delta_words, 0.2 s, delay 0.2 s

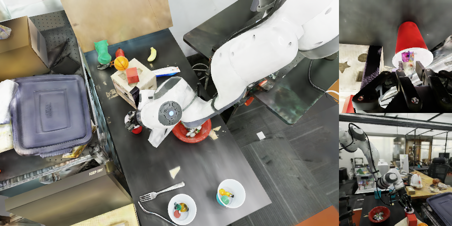R -145 835 414, -43 82 38, -62 3 -78, 30. Camera 945, 0 89 46, 100 0 0

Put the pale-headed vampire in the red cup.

R left 2 down 6 near 6 tipnear 2 open 13
